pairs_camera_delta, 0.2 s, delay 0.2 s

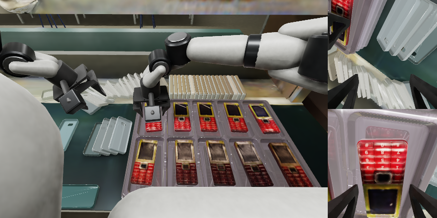R -39 14 552, 0 70 72, -99 8 -8, 66. L -209 -28 484, 37 49 79, -81 59 2, 65. Base. Camera 500, 0 -70 -72

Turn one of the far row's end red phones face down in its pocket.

R: position x=+0 y=+13 z=+12 rotation rx=-0.1 ry=-0.2 rz=-0.1 grip=+1 | L: position x=+0 y=+0 z=+0 rotation rx=+0.0 ry=+0.0 rz=+0.1 grip=+1
